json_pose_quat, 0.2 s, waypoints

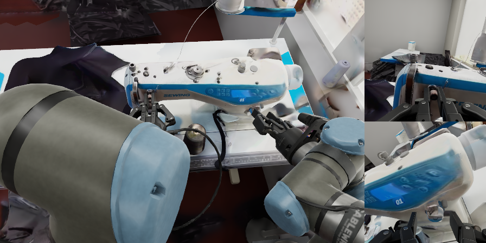R 403 -283 149, 87 21 -44, 0 -91 -42, 53. L 447 36 198, 100 -4 -8, -2 -99 15, 15. Camera 81 3 764, 46 -8 -89, -9 -100 4
{"right": {"position": [0.403, -0.283, 0.149], "rotation": [0.188, -0.842, 0.109, -0.493], "gripper": 0.053}, "left": {"position": [0.447, 0.036, 0.198], "rotation": [0.063, 0.734, 0.041, 0.675], "gripper": 0.015}}

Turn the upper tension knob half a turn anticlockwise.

{"right": {"position": [0.403, -0.284, 0.149], "gripper": 0.052}, "left": {"rotation": [0.063, 0.733, 0.041, 0.676], "gripper": 0.007}}
